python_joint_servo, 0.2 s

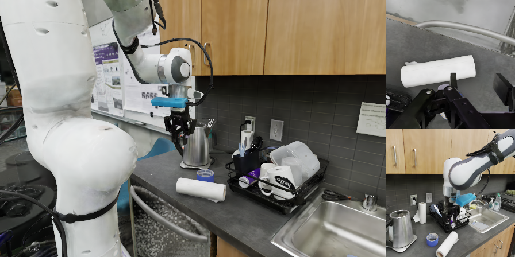R joints 10 -6 19 -134 4 125 9, 415 238 255, -6 -2 -100, -31 95 0, 52. Camera -92 -414 507, 65 73 -24, 75 -67 -1
arm.servo_j([0.179, -0.097, 0.331, -2.332, 0.069, 2.189, 0.149])
arm.gripper.move(0.052)

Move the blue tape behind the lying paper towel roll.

arm.servo_j([0.173, 0.043, 0.331, -2.239, 0.001, 2.241, 0.176])
